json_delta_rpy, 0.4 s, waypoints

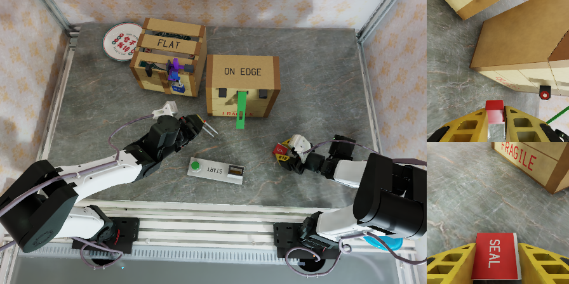R 263 -240 15, 45 76 -46, 87 -50 2, 39. L 323 37 96, 68 -51 -52, 21 -55 81, 15. Camera 10 -29 844, 32 2 -95, 3 -100 -1

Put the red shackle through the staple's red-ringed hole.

{"right": {"position": {"x": 0.6, "y": -1.0, "z": -0.3}, "rotation": {"roll": -0.4, "pitch": 0.2, "yaw": 0.0}, "grip": 0.00}, "left": {"position": {"x": 19.4, "y": -13.8, "z": 13.1}, "rotation": {"roll": -17.5, "pitch": -1.4, "yaw": 17.2}, "grip": 0.00}}
